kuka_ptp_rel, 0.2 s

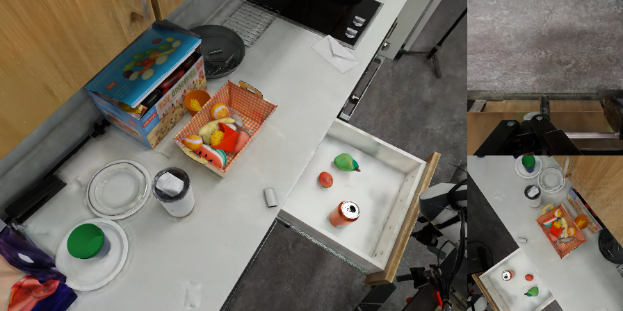R joints -44 24 14 -152 61 182 -109, 308 -233 69, 12 2 -99, -29 96 -2, 53. Camera 514 348 1004, 34 -29 -89, -64 -77 0

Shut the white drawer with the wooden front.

PTP_REL {A1 3.38, A2 0.67, A3 -1.60, A4 1.46, A5 -1.14, A6 -0.46, A7 3.20}
GRIP(53.2)
